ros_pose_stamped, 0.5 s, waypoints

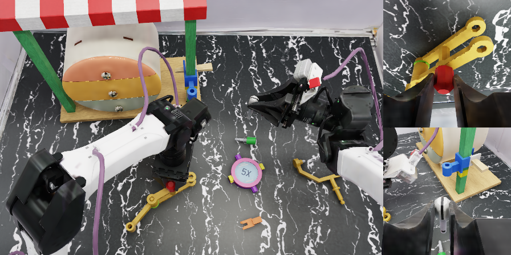R 386 -124 205, 37 93 0, 93 -37 0, 19. L 234 63 68, -1 -1 -100, -16 -99 1, 24. Camera -7 10 853, 44 1 -90, 3 -100 0
right_pose: {position: {x: 0.3865, y: -0.1242, z: 0.2047}, orientation: {x: -0.584, y: -0.397, z: -0.585, w: 0.399}}
right_gripper: {position: 0.0186}
left_pose: {position: {x: 0.2343, y: 0.0631, z: 0.0684}, orientation: {x: 0.997, y: -0.082, z: -0.005, w: 0.004}}
left_gripper: {position: 0.0242}

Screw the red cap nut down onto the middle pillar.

right_pose: {position: {x: 0.3864, y: -0.1242, z: 0.2047}, orientation: {x: -0.584, y: -0.397, z: -0.585, w: 0.399}}
right_gripper: {position: 0.0000}
left_pose: {position: {x: 0.2362, y: 0.0633, z: 0.0653}, orientation: {x: 0.862, y: -0.506, z: 0.000, w: 0.002}}
left_gripper: {position: 0.0000}
